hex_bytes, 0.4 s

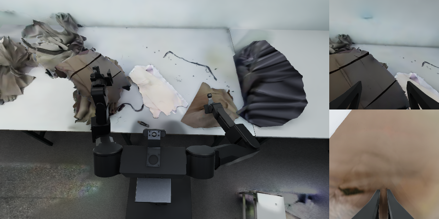R 329 1138 654, -8 90 44, 98 0 18, 9. L -348 757 683, -7 14 99, 100 -1 8, 62. Camera 1194, 0 87 50, 100 0 0

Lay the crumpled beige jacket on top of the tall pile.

9157F35987FF907804FFF8008008008008008005D1
